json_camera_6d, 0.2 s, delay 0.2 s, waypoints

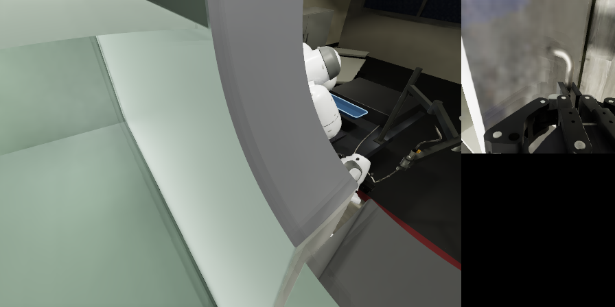R 376 327 970, -44 89 11, 65 23 72, 8. Camera 957, 0 -76 -66
{"arm": {"position": [0.376, 0.327, 0.970], "rotation": [-0.618, -0.396, 0.679, 0.649, 0.230, 0.725], "gripper": 0.008}}

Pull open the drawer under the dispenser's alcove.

{"arm": {"position": [0.403, 0.317, 0.980], "rotation": [-0.616, -0.402, 0.678, 0.656, 0.217, 0.723], "gripper": 0.000}}
